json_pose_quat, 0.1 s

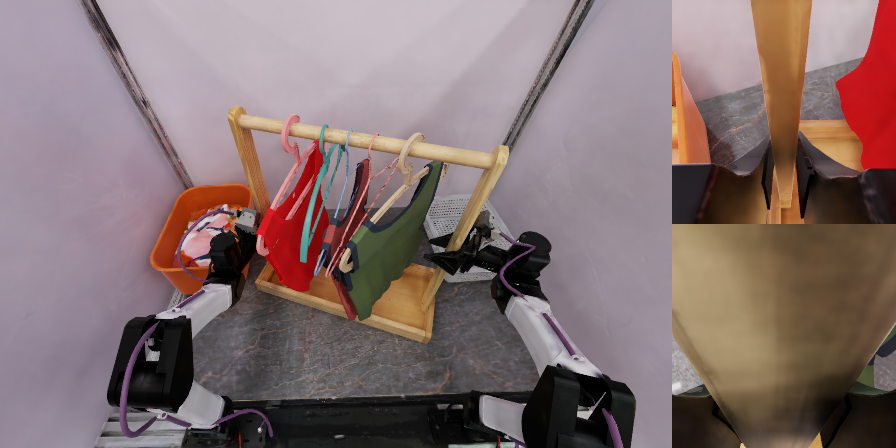R 339 -224 290, 45 89 3, 89 -45 3, 47. L 484 230 209, 94 -34 -7, -34 -94 -1, 16. Camera -64 17 848, 66 0 -75, -2 -100 -2
{"right": {"position": [0.339, -0.224, 0.290], "rotation": [0.367, -0.588, -0.376, -0.615], "gripper": 0.047}, "left": {"position": [0.484, 0.230, 0.209], "rotation": [0.115, 0.719, -0.128, 0.674], "gripper": 0.016}}

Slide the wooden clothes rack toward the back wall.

{"right": {"position": [0.389, -0.234, 0.261], "rotation": [0.371, -0.613, -0.356, -0.600], "gripper": 0.044}, "left": {"position": [0.473, 0.260, 0.217], "rotation": [0.068, 0.731, -0.070, 0.675], "gripper": 0.002}}
